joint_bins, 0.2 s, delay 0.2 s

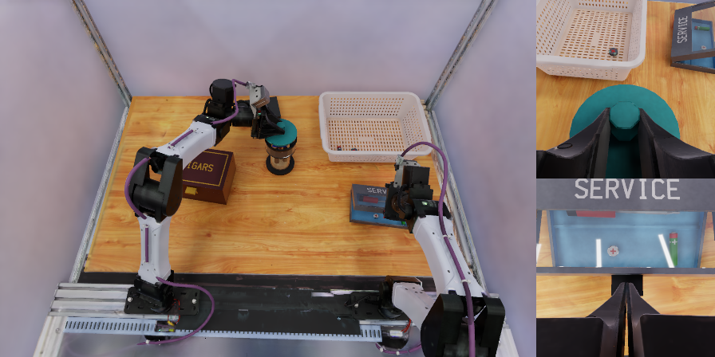R joints -3 59 38 -34 2 2, 246 -325 101, 57 -6 -82, -11 -99 0, 0. L joints -19 122 94 6 65 18, 462 -11 202, 8 -98 -16, -100 -9 2, 24. Camera -167 0 976, 50 3 -86, 2 -100 -2

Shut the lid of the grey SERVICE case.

130 123 116 135 129 129 0 128 128 128 128 128 128 0
